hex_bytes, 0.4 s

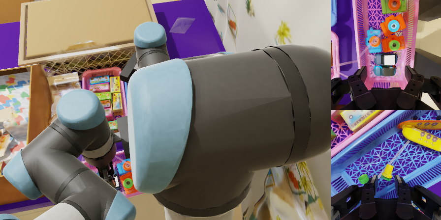R -36 765 514, 0 100 0, 40 0 92, 32. L -148 709 274, 0 100 0, 28 0 -96, 69. Camera 806, 0 84 54, 100 0 0

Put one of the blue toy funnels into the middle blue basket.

8088016658008015039E9800800800800800800319
